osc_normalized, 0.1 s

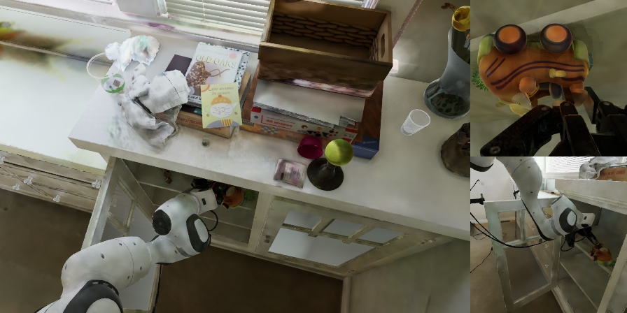R 759 -102 66, 62 -38 -68, 55 83 3, 19. Camera 332 -178 1112, 46 1 -89, 3 -100 0

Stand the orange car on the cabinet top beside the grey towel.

[-0.081, 0.113, 0.094, 0.025, 0.034, 0.067, 1.00]
